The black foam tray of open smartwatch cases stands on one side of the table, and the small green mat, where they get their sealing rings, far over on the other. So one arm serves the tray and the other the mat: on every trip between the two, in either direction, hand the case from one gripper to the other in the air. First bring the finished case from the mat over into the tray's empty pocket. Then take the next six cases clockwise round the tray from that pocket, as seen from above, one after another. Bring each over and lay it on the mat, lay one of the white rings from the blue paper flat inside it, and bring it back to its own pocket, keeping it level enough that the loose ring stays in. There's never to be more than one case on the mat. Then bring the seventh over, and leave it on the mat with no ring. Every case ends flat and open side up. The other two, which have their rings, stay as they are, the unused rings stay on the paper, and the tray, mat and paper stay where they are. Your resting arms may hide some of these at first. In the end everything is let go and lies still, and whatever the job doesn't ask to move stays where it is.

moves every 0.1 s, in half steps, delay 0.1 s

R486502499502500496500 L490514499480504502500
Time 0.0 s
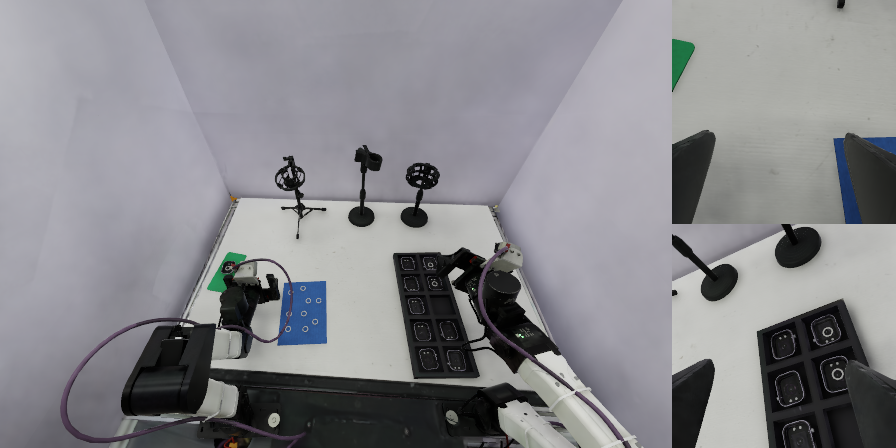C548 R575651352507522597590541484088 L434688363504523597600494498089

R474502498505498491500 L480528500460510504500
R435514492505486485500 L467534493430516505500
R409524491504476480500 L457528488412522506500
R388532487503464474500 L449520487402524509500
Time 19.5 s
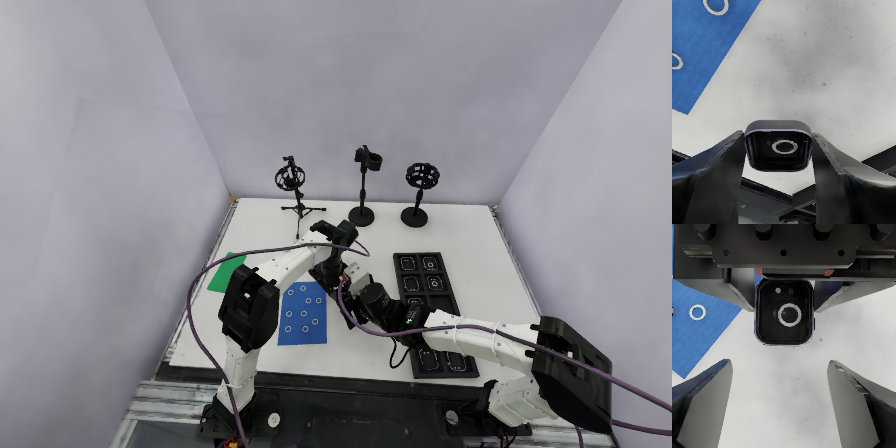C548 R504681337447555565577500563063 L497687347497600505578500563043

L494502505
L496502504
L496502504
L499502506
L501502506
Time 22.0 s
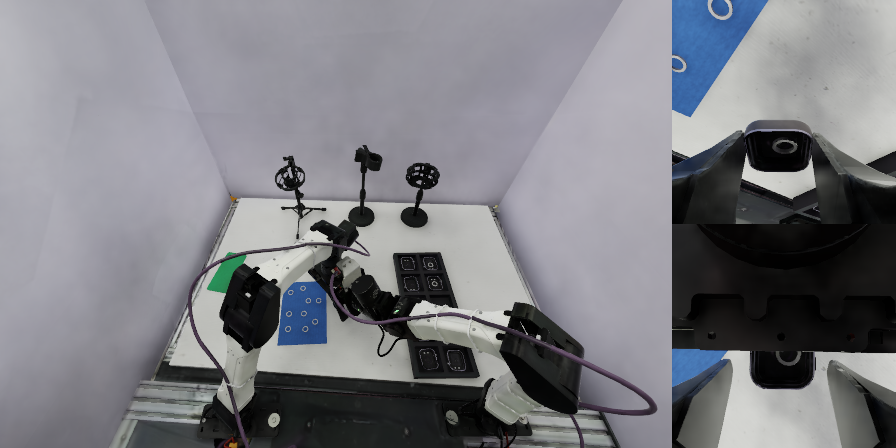C548 R499683344446554564577500564063 L496688348495600505578501563043

R500496504
hold
hold
hold
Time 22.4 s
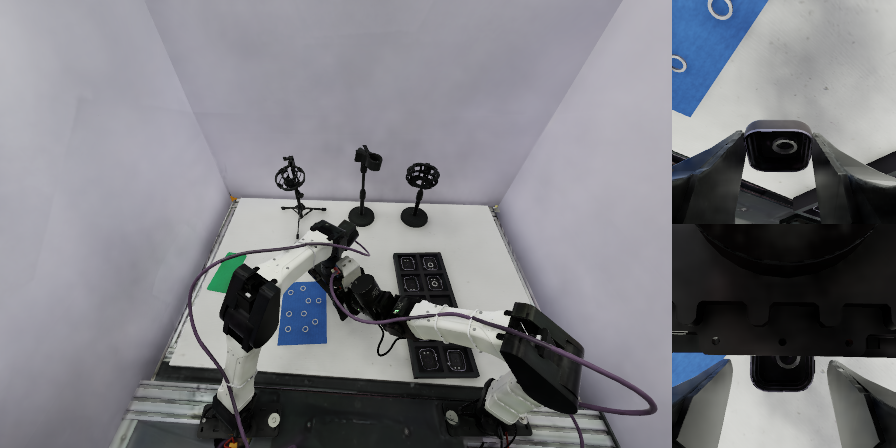C548 R499683344446554565577500564063 L496688348495600505578501563043

hold
R504504500500500500490
R504506502498500500490
R504506502498500500460
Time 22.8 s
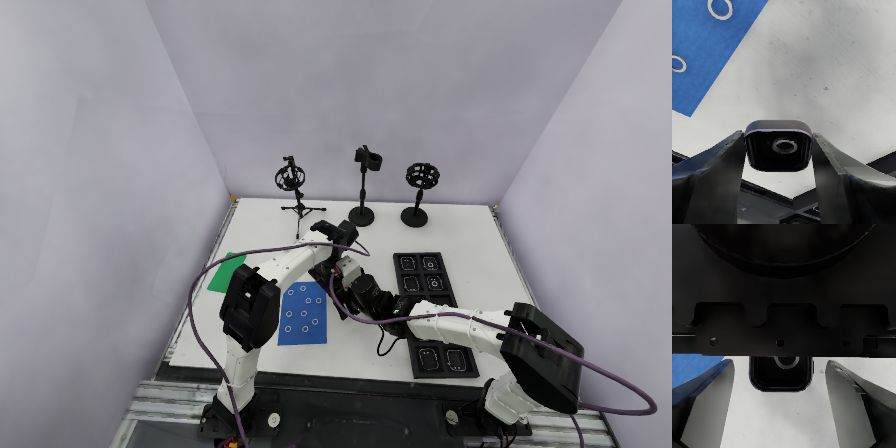C548 R499683344446554565577500564054 L496688348495600505578501563043

R504506500498500498460
R504506500498500500460
R504506500498500500460
R504506500498500498460
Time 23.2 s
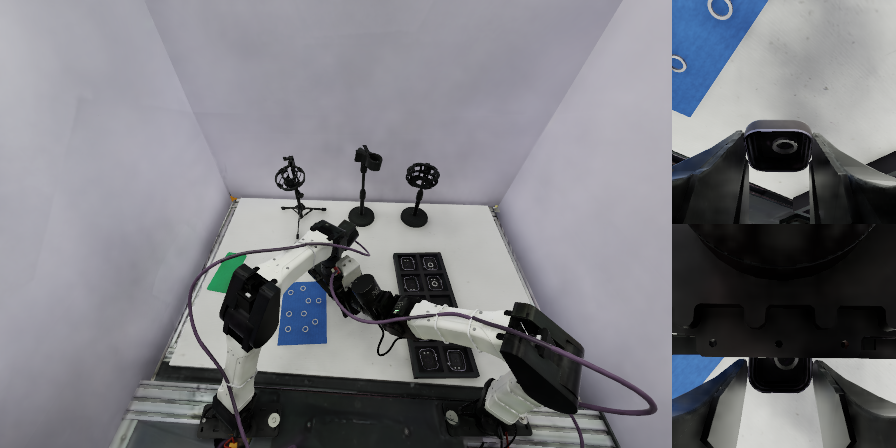C548 R499683344446554565577500564043 L496688348495600505578501563043

R504506500498500500460
R504506500 L500500500500500500528
R502506498 L500498500500500500528
R502506498 L500498500500502500526
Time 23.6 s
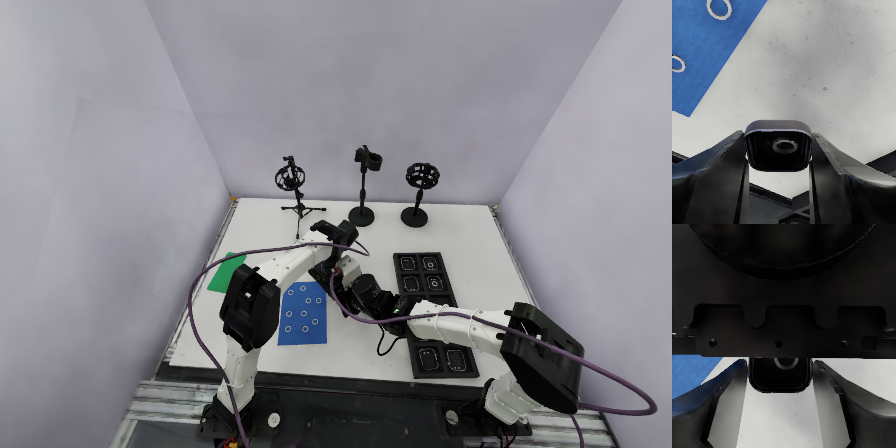C548 R499683345446554565577499564043 L496688348495600505577501563067

R500506496
R518504480498502500490 L487484507500506500500
R535504465498504500490 L475468514498512500500
R590506455496516496490 L444468521500512498500
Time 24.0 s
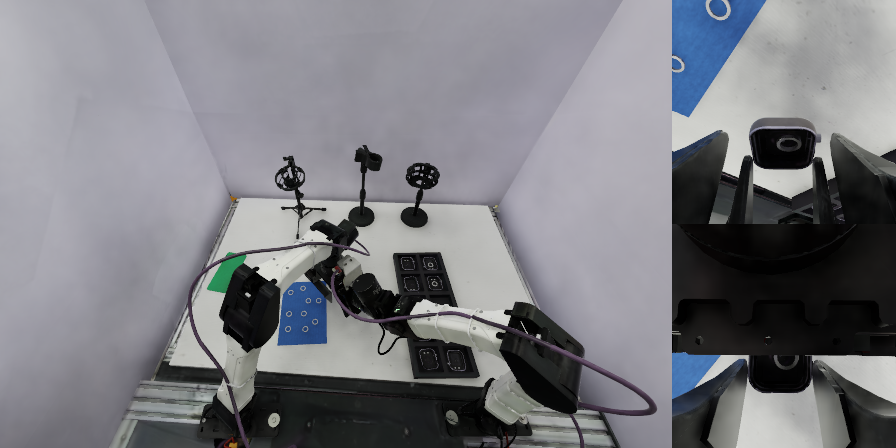C548 R501686344448556564577499563043 L496686349496600506578500562070

R631490459498526496490 L410478527500512498500
R668474474500542496490 L387494515498506500500
R692476490499552494490 L388490505498504500500
R694488491497556492490 L415480496502500498500
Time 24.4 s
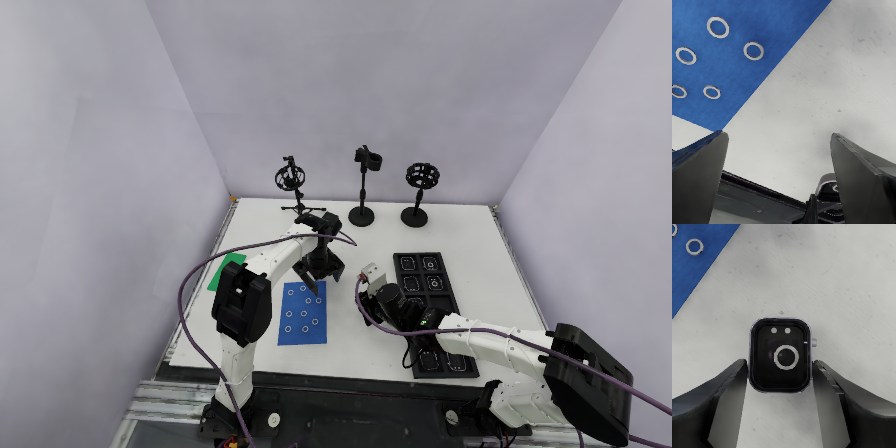C548 R523683340458556571586500551043 L481686352493600502578504562070

R692500486493554491490 L437476496506498495500
R679500485493550493490 L463482495506498495500
R674496487493548495490 L479488494
R654490497500542496490 L492490497504502496500
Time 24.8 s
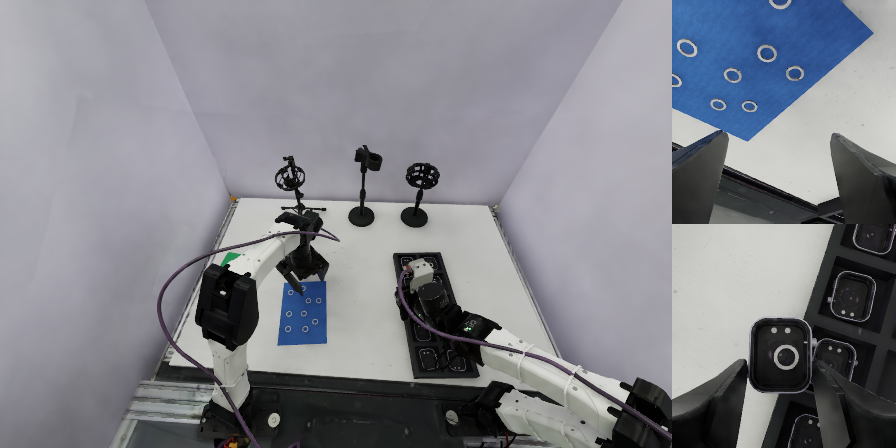C548 R551680341480555581597500524043 L474684352494600503577503564070

R637490503502536500490 L496490496
R601506504504524500490 L496490496
R573520509508516501490 L496490496
R538536502504504500490 L496490496
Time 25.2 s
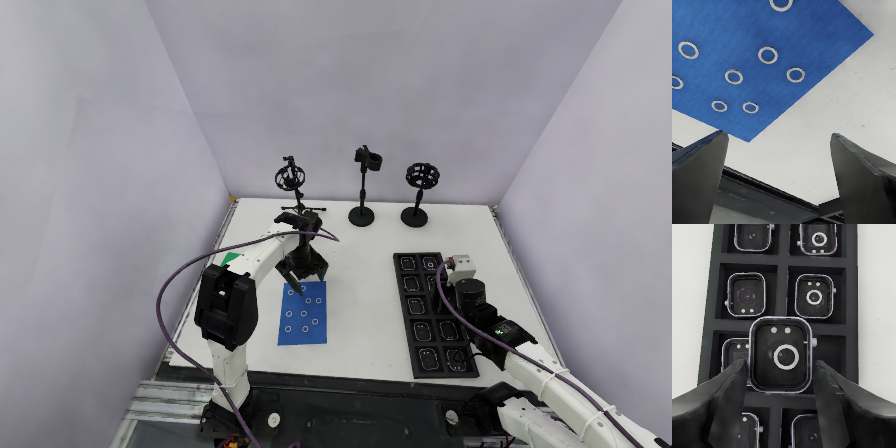C548 R572679343499553585600501501043 L474685352494600503578503563070

R518536502 L496490498
R508524503504496498490 L498494500
R504520502502494498490
R502516500
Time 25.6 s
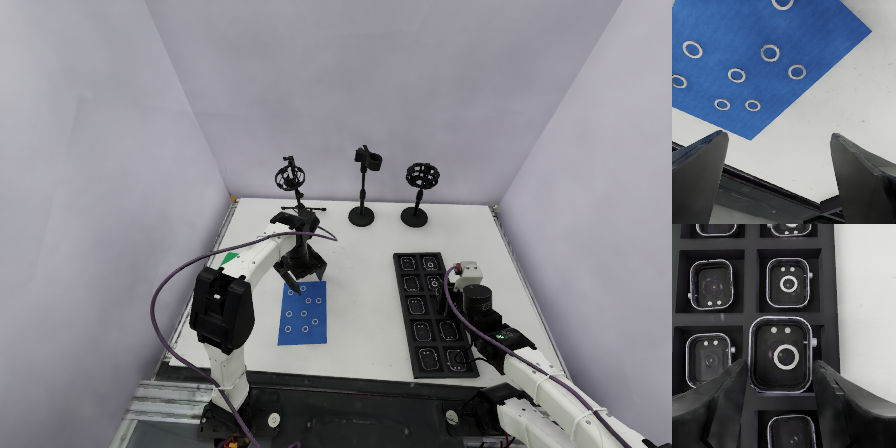C548 R576685343500554584600502499043 L473683352495600505578501563070

R502516498500496496490
R500514498
R498510496
R498506498
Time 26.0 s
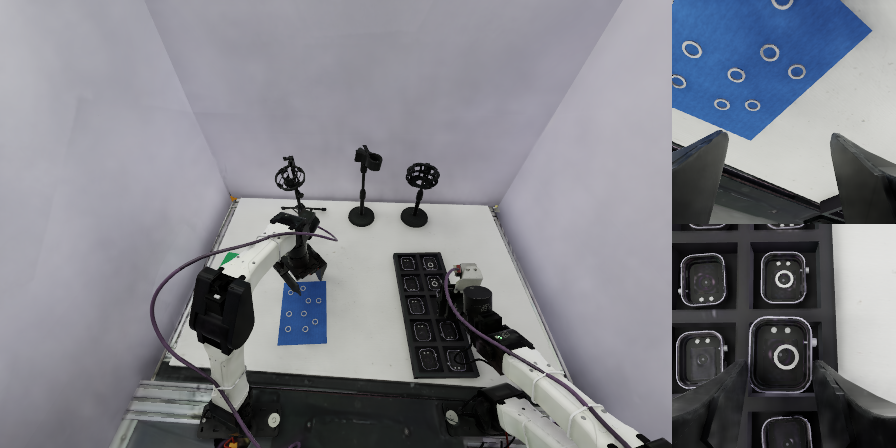C548 R577687342500554584600501499043 L473683352496600505578500563070

R498504498
hold
hold
hold
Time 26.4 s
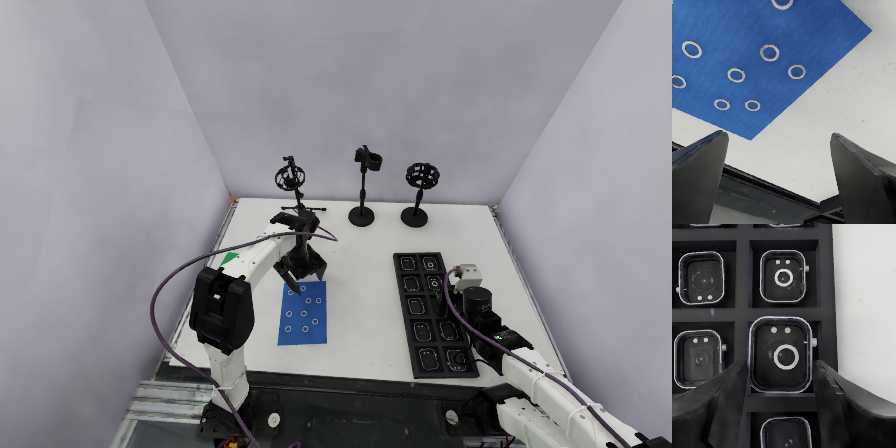C548 R577687342500554584600501499043 L473683352496600505578500563070

hold
hold
hold
R498498500
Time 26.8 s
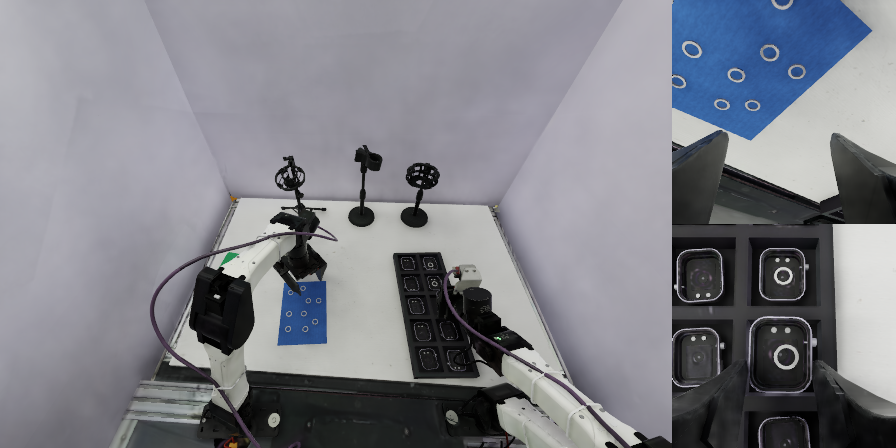C548 R577688342500554584600500500043 L473683352496600505578500563070

R498496500
R498496500
hold
hold
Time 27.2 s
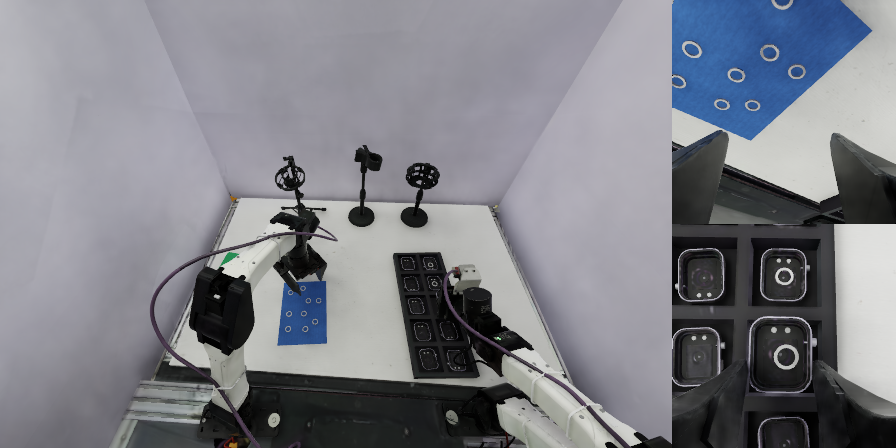C548 R577688342500554584600500501043 L473683352496600505578500563070

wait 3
R499502506504500502490
R497502514508500503490
R499514514506500503490
R501524510
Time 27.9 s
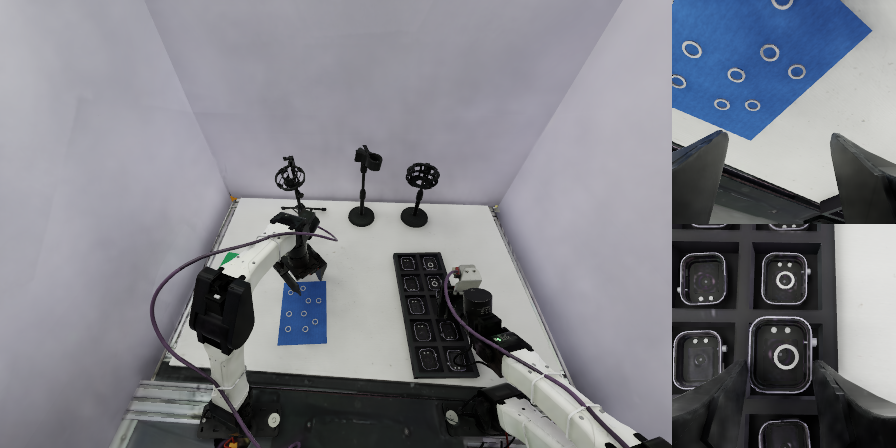C548 R576688343499552586600501501043 L473683352496600505578500563070

R506532501498500500490
R509536493494502499490
R506522495
R504514500
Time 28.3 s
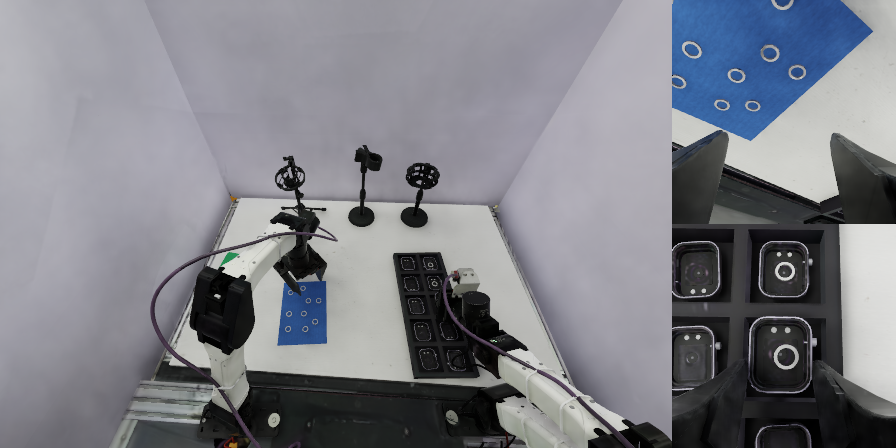C548 R577693342499554584600501501043 L473683352495600504578501563070

R504506502
R504506502
R502514504
R503520506502502500490
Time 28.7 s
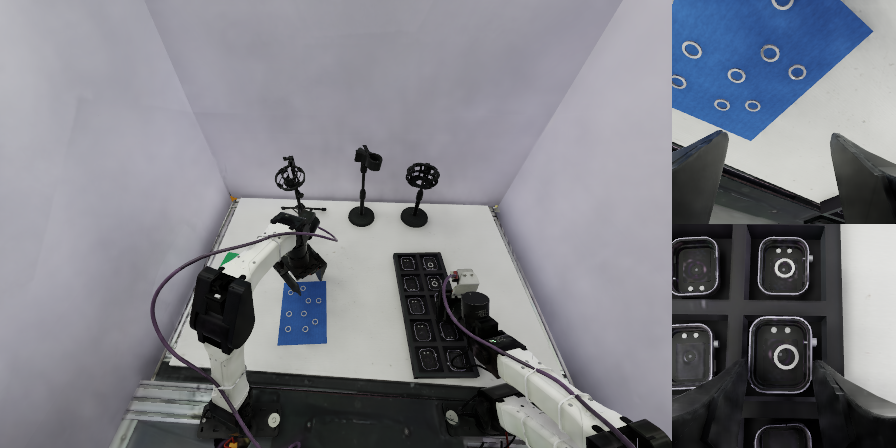C548 R577693343499554584600501501043 L473683352495600504578501563070

R502528504
R504526502
R502516504502502500490
R502508504
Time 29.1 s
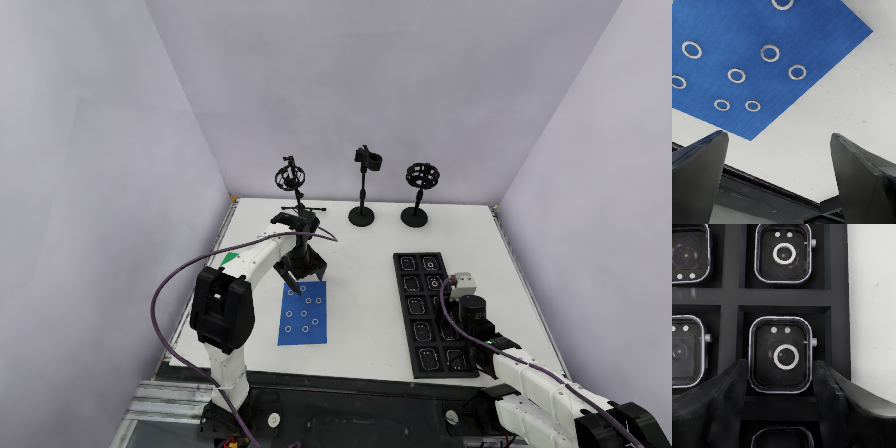C548 R577698342499555584600501501043 L473683352495600504578501563070

R503502506
R504502504
R504502502
R504502500
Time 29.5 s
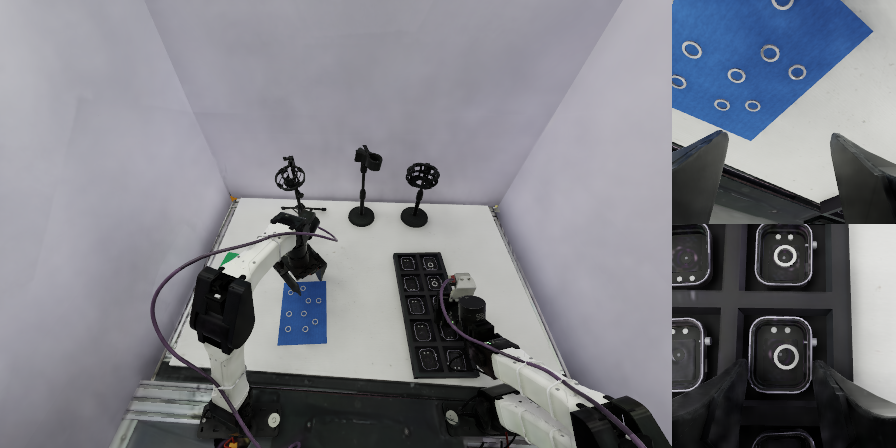C548 R577698342499554584600501501043 L473683352495600504578501563070

R504504500
R504504500
R504504500
R504504500
R504502500
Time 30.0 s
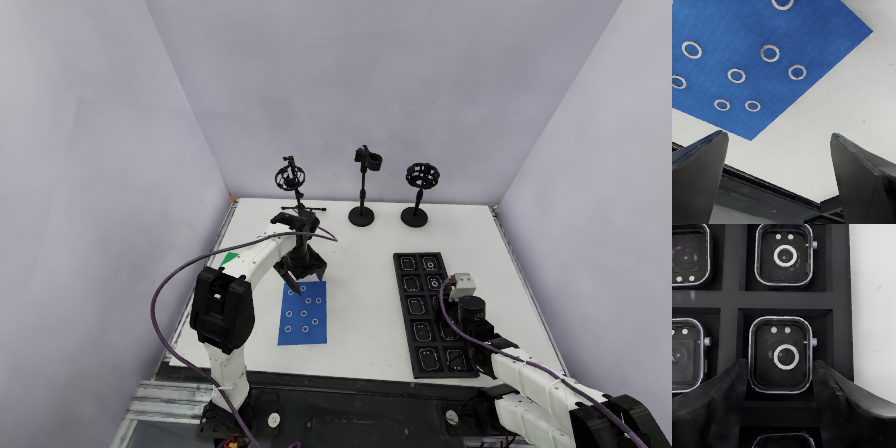C548 R577699342499554584600501501043 L473683352495600504578501563070

R504500500
hold
hold
hold
hold
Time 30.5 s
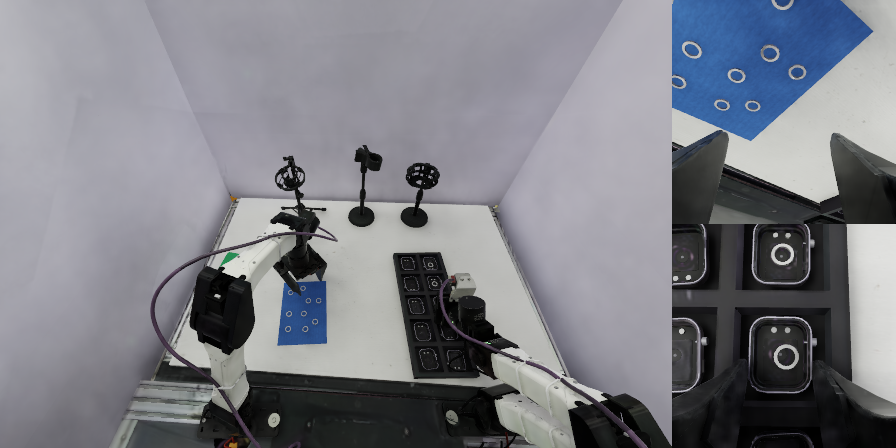C548 R577699342500554584600501500043 L473683352495600504578501563070

hold
R498490504502500500514
R499482508504500500506
R499482508502500500505
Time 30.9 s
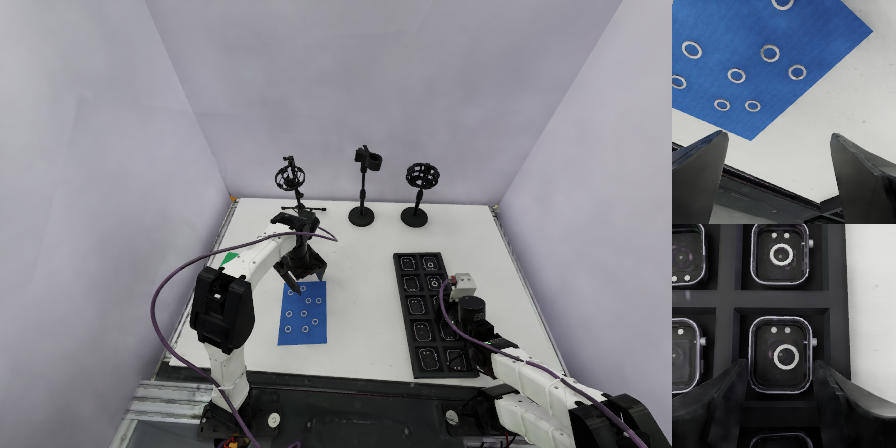C548 R577699342500554584600500500052 L473683352495600504578501563070

R497484508
R497486506
R497486506
R498484500498498500500
R498482496494498499500
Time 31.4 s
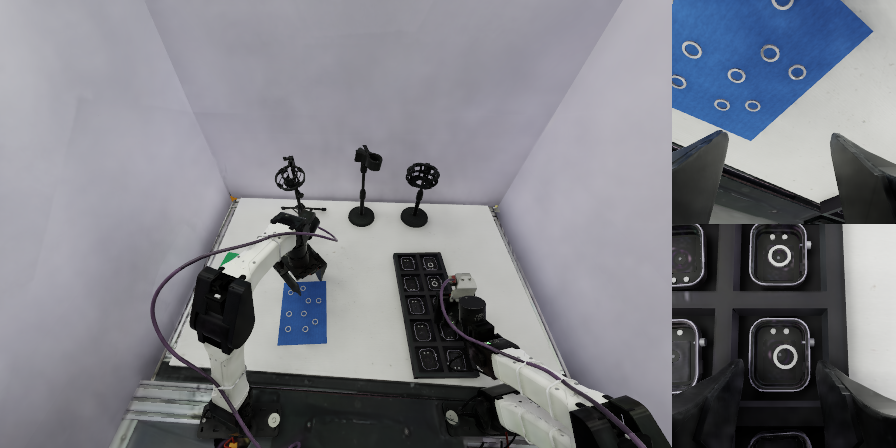C548 R578698342500554584600500500048 L473683352495600504578501563070

R498468496494498499500
R499462494494498499500
R499458492492498499500
R499460490492498499500
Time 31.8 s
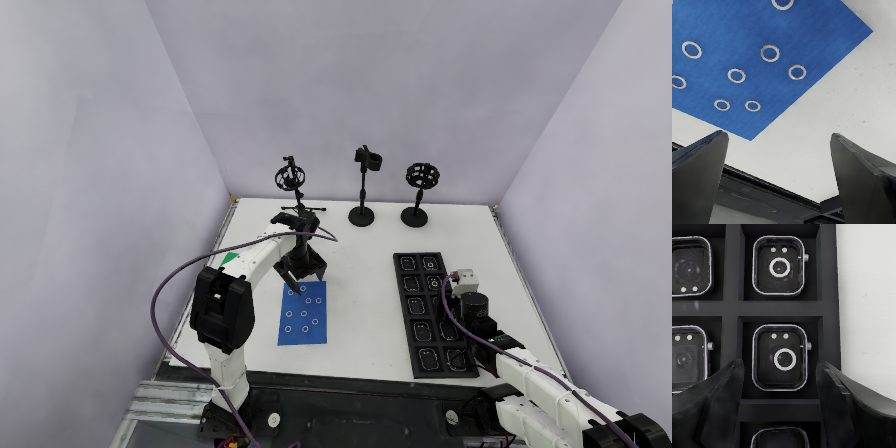C548 R578692343500553585600500500048 L473683352495600504578501563070

R508498441476504496485
R518538390459510494485
R512546356447508495489
R501542345440506498500
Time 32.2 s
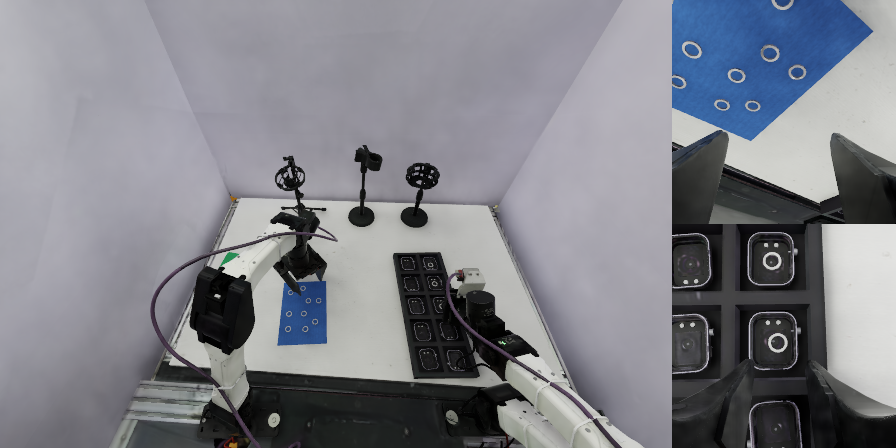C548 R579689335503559581600499497033 L473683352495600504578501563070

R483532389454498500500
R474512440474494504500
R480520478490494505500
R488524497499494506500
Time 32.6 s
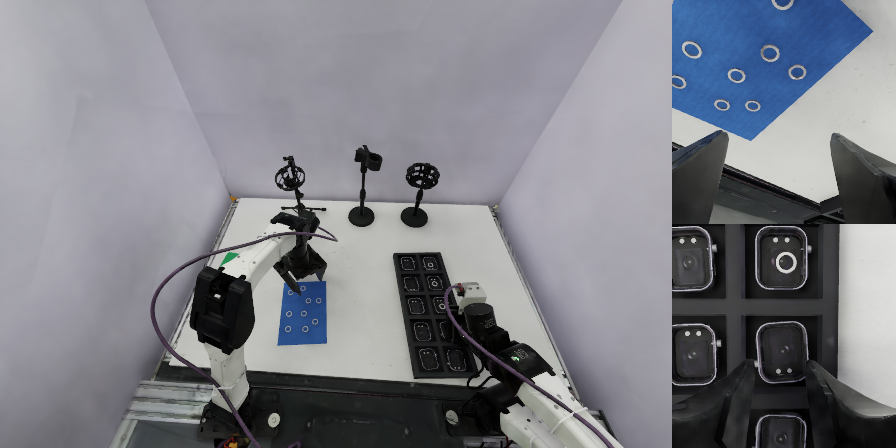C548 R577691323501570572600499500033 L473683352495600504578501563070

R496530500498496504500
R500536496
R502530496496498502500
R501526494
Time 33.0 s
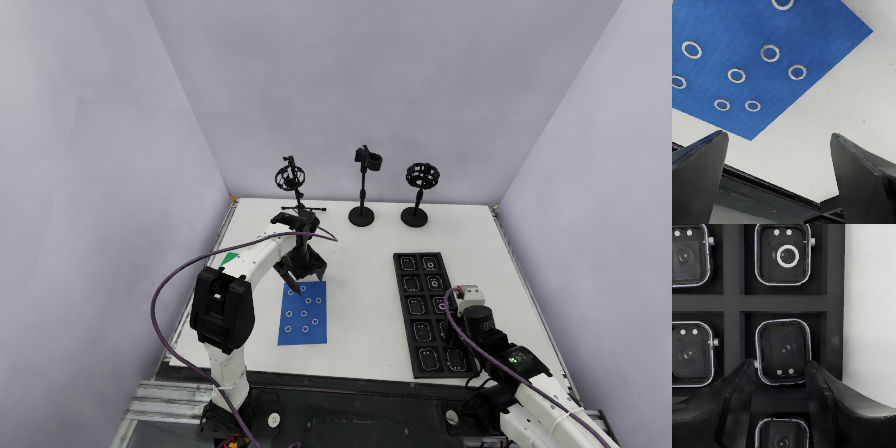C548 R577694323501570572600500499033 L473683352495600504578501563070

R499522494496498500500
R499518492494498501500
R495514492494496501500
R495514494
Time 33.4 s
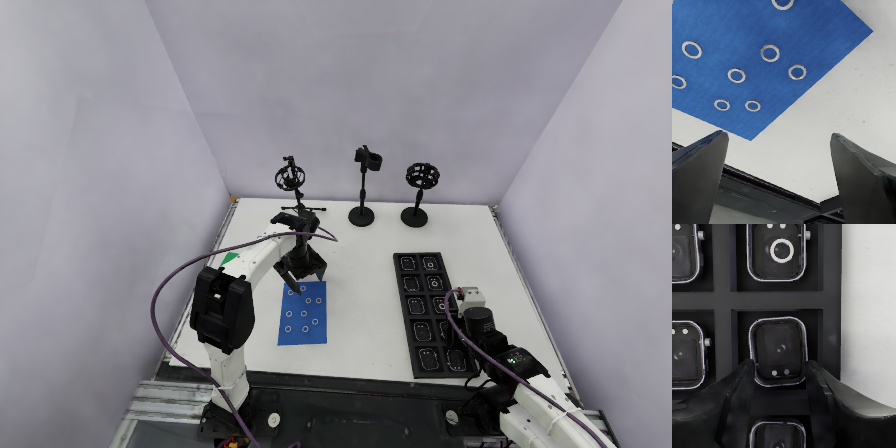C548 R578696323501570572600499499033 L473683352495600504578501563070

R495514494
R495514494
R495512494
R495510494
R497508494
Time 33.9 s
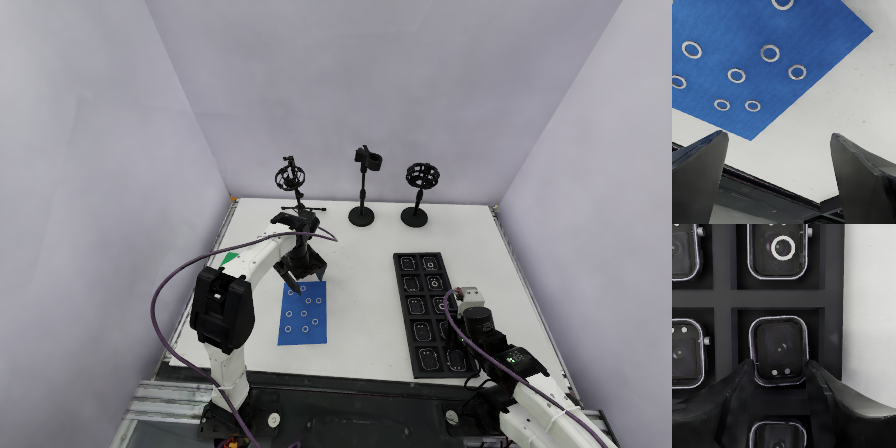C548 R578696323500571571600499500033 L473683352495600504578501563070

R498506496
R500504498
hold
hold
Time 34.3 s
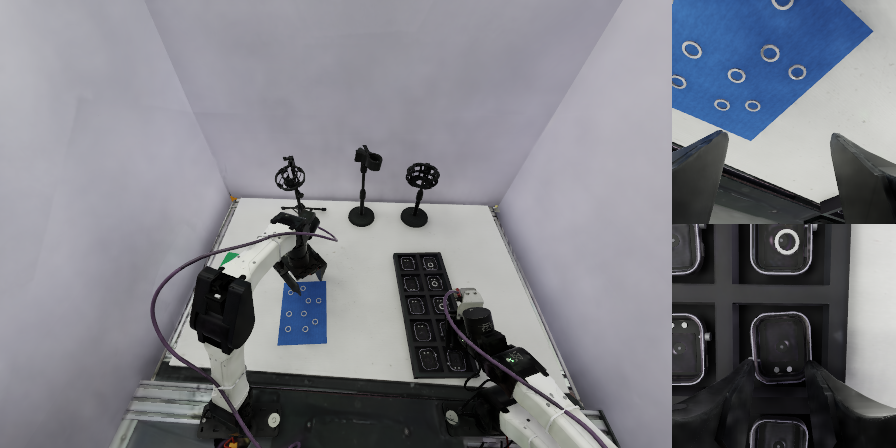C548 R577697322500572570600500501033 L473683352495600504578501563070

hold
hold
R500504502502502500520
R502506502502502502520
R502508502502502500515
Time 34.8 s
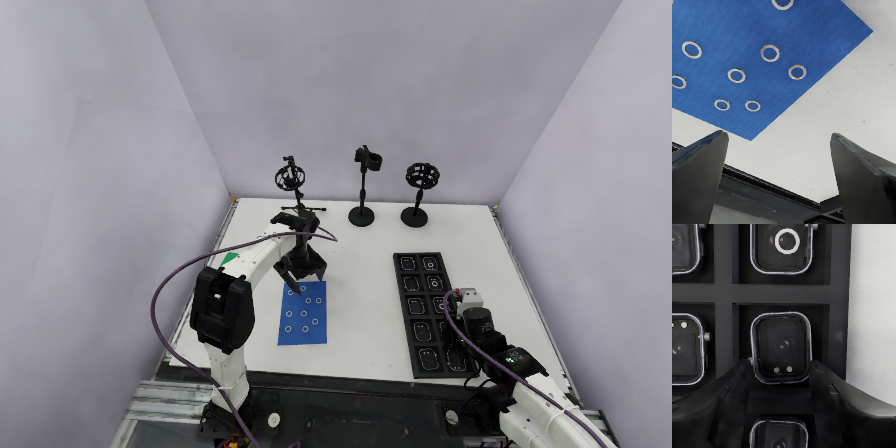C548 R577698322500572570600500501052 L473683352495600504578501563070

R500504504
R498504504
R500506504
R500510502
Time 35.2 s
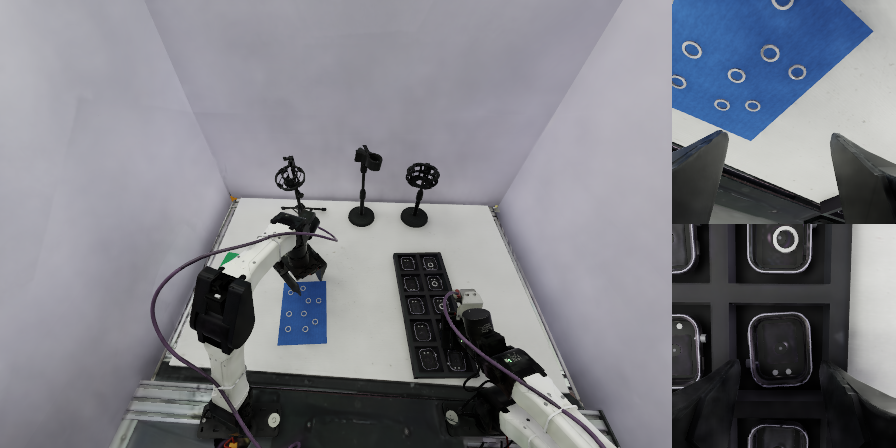C548 R578699323500571570600500500053 L473683352495600504578501563070

R500508502
R500506500500500500494
R502506500500502500494
R502504500
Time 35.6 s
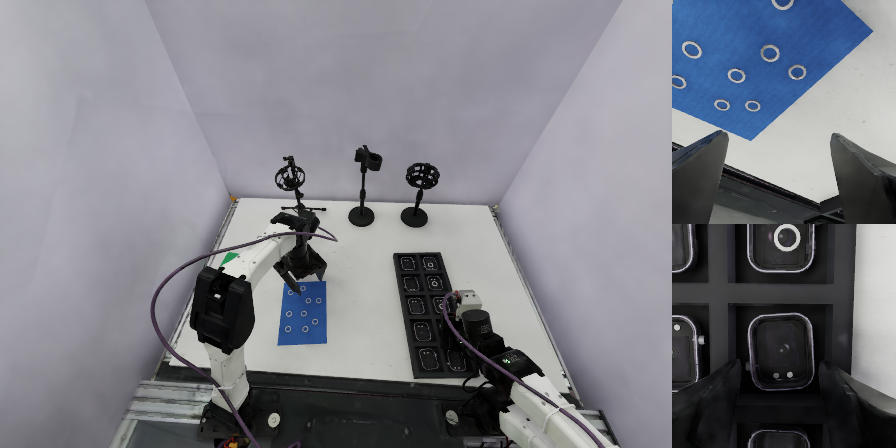C548 R577700323499571570600500500048 L473683352495600504578501563070

hold
hold
hold
hold
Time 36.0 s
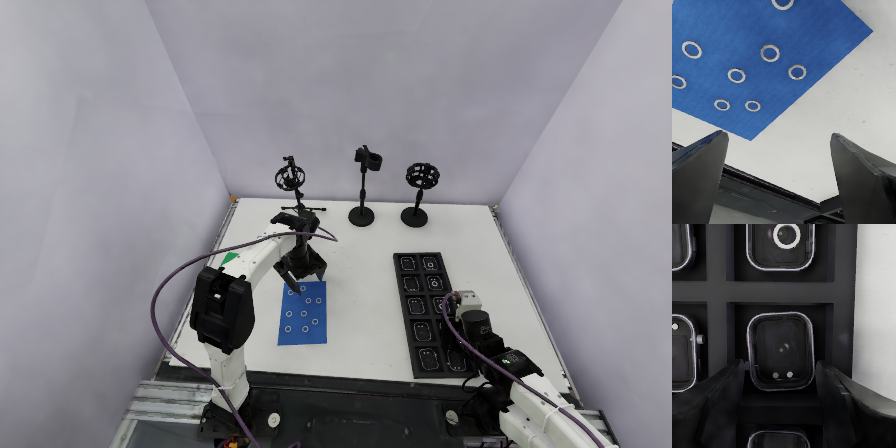C548 R577701323499571570600500500048 L473683352495600504578501563070

R502500500500500500460
R502500500500500500460
R500500498500500500460
R500500498500500500460
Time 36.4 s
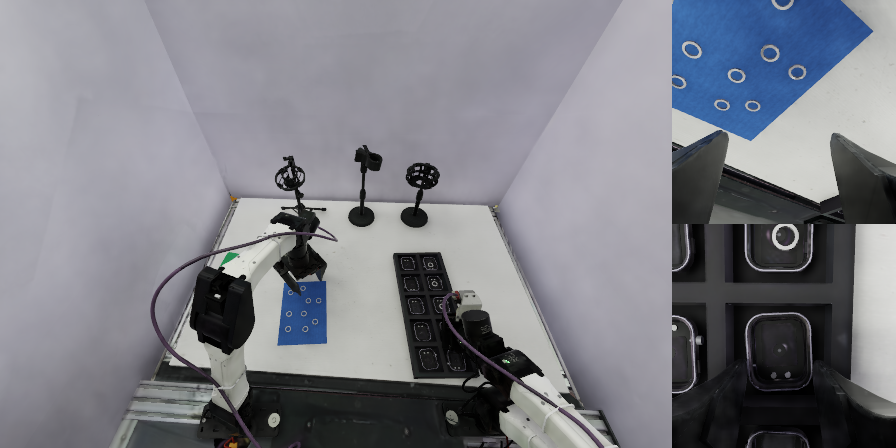C548 R578701323500571570600500500044 L473683352495600504578501563070

R500500498500500500460
R500482498
R500464498
R502450496
R502438496496500498490
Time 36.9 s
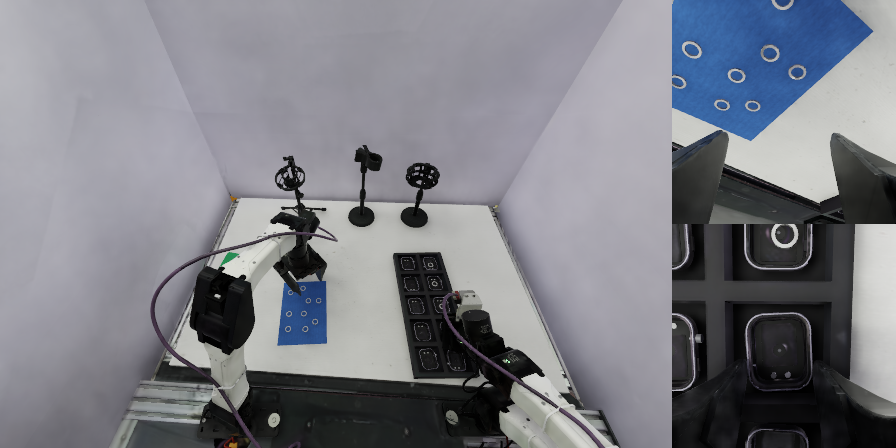C548 R578699322500572569600500500044 L473683352495600504578501563070

R499418508502504502490
R497408514506506503490
R451418531511498505490
R405434541513490507490
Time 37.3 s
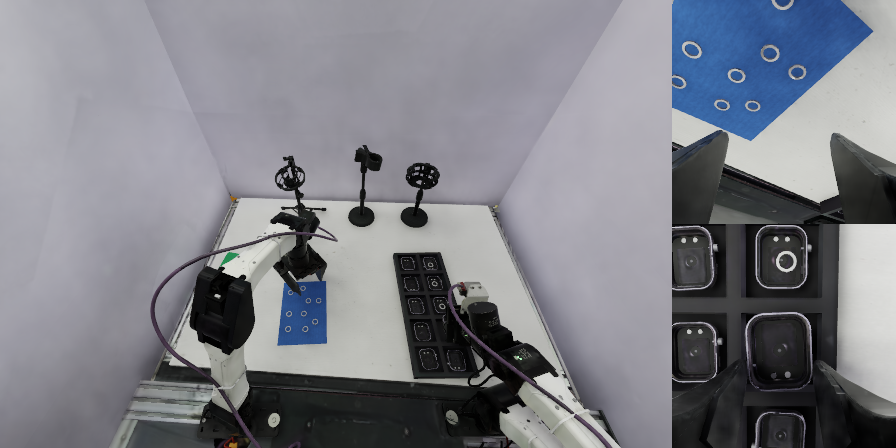C548 R577686325500568573600502499044 L473683352495600504578501563070

R351462542509470505490
R323474543507458505490
R319472545509454507490 L521498486491498495500
R318468546511450507490 L542496472481494488500
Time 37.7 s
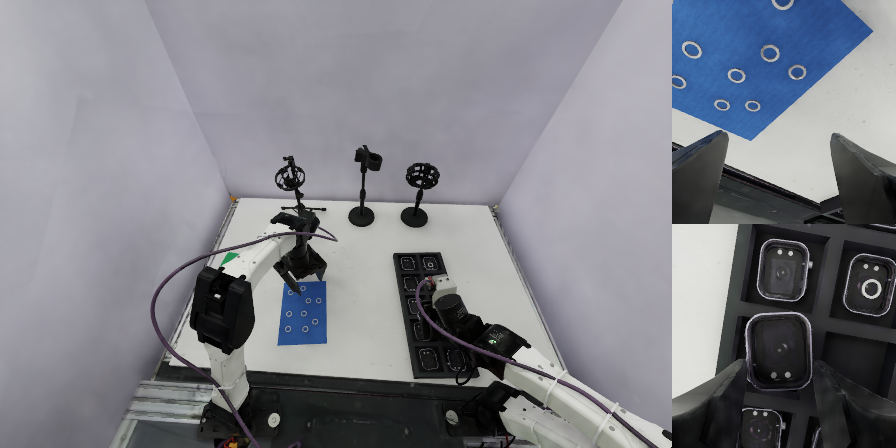C548 R553688327484573566597499524044 L474683352496600504578501563070

R319466543511450509490 L571492469472494483500
R319462541511448509490 L594490471468496477500
R321466539507450507490 L599490481474498478500
R327468535505452506490 L589492483478498480500
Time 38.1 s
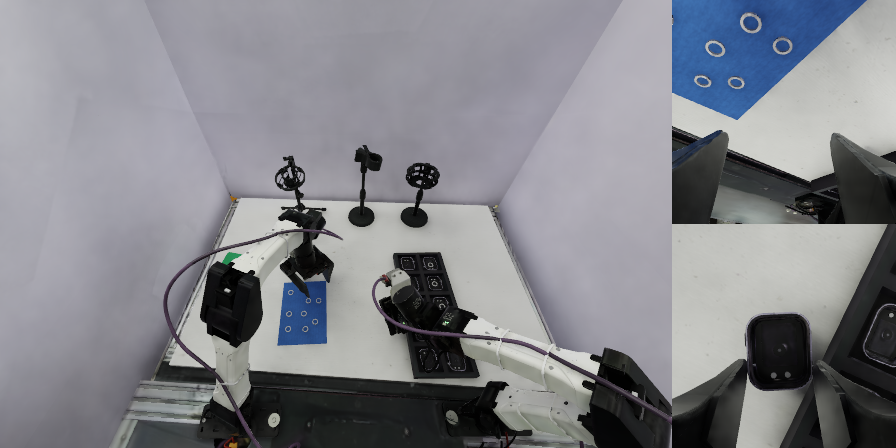C548 R529689332470574560589499546044 L484684350504600493577502563070

R342470533505460506490 L568492492487498487500
R358474532505466506490 L555492503493498491500
R387474537505476506490 L543502504499498494500
R405476541505482506490 L536514503503500494500
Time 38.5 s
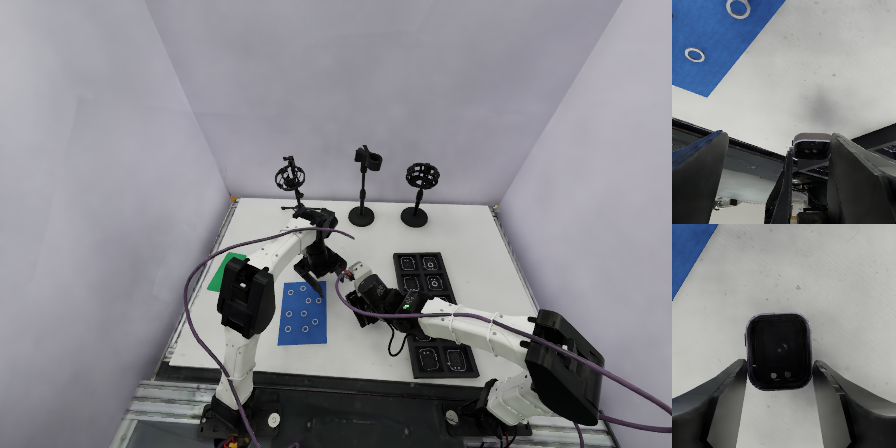C548 R509688338461574554580499560044 L492684350509599488577500563070

R430476541505490506490 L528520495
R447476535505494506490 L525526490
R464476524505496506490 L521522486500500498500
R475478514505496506490 L519514486
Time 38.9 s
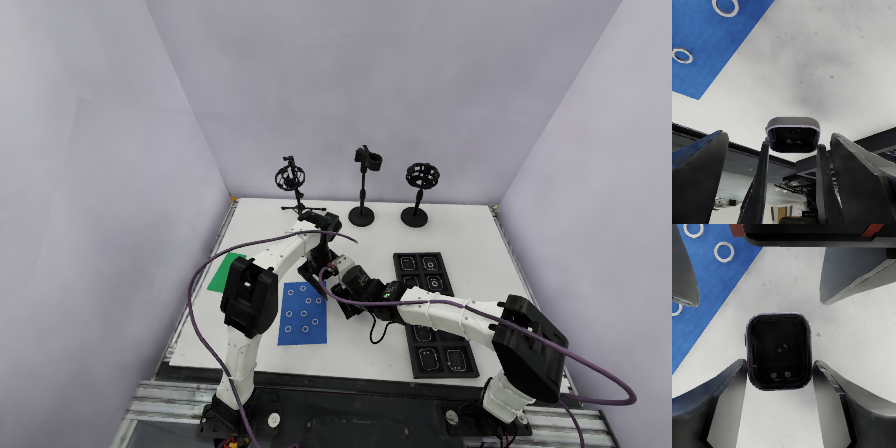C548 R502688343459574554579499562044 L493688348508599487578502563070

R481478508502496504490 L517504490
R482480506502496504490 L513502489500500498500
R482480506502496504490 L511494493
R482482504 L514490495
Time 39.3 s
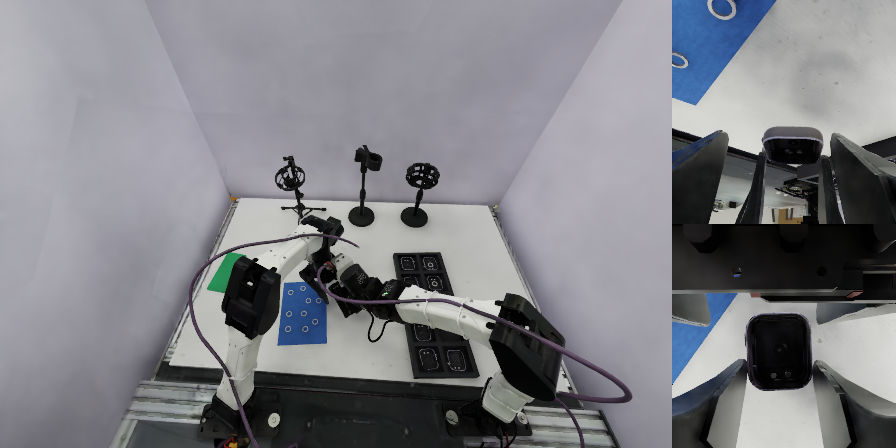C548 R501687343458573554578499562044 L494690348508599486578502563070

R486484503 L512490495
R492492501 L512490495
L512490495
R504504498 L512490495
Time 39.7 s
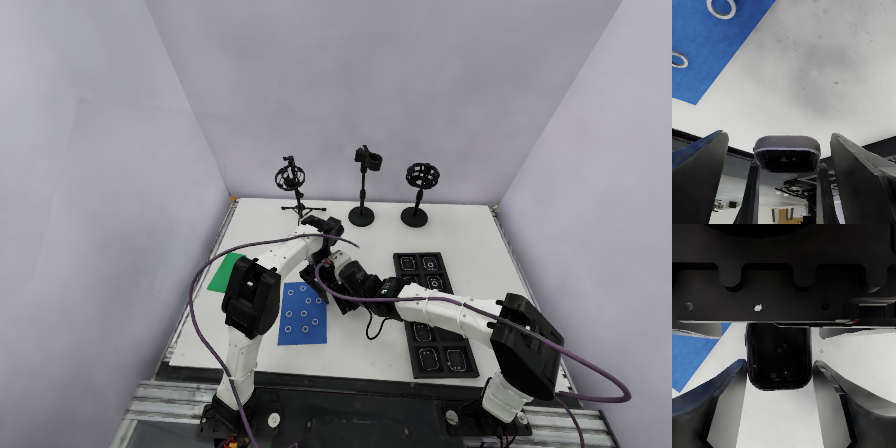C548 R499685344456572554578500563044 L494690347508599486578502563070

R504504498 L512490495
L508492497
L504492500
L500492502
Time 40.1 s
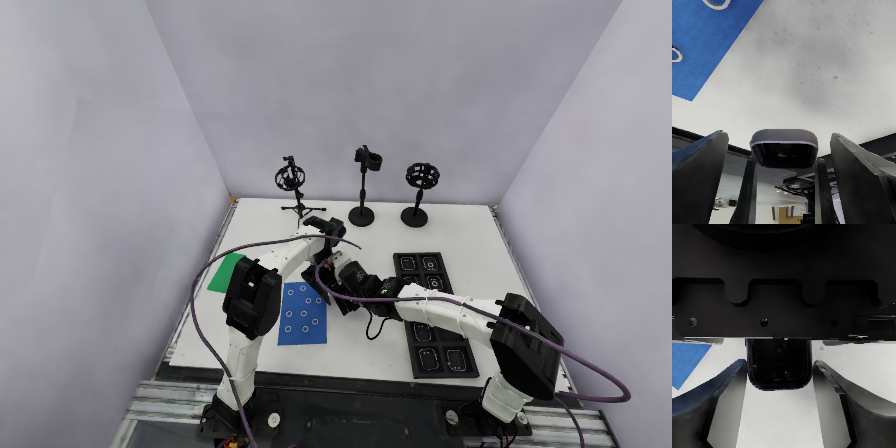C548 R499685344456572554578500563044 L496690347509599486578502563070

L500492502
L500494502
L498496502
L498498502
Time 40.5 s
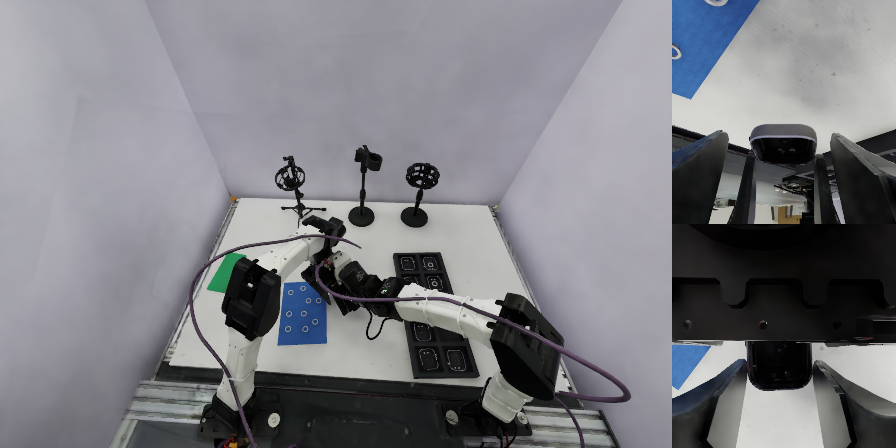C548 R499685344456572554578500563044 L496689347509599487578501563070

hold
hold
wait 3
L502502502500500500486
L504502504500500500486
